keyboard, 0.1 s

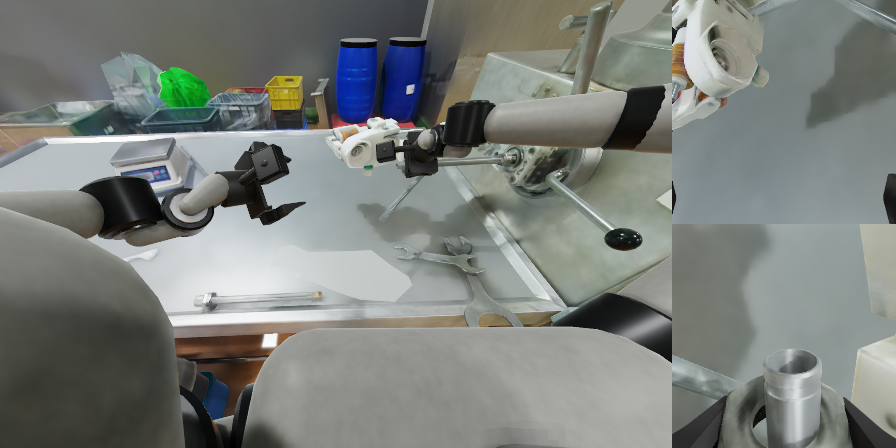R 200 314 520, -2 81 59, -2 -59 81, 46. L -88 247 355, 69 34 64, 32 64 -70, 88. Base. Camera 566, 0 72 70, 100 0 0

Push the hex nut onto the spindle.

R> a1 r1 x45
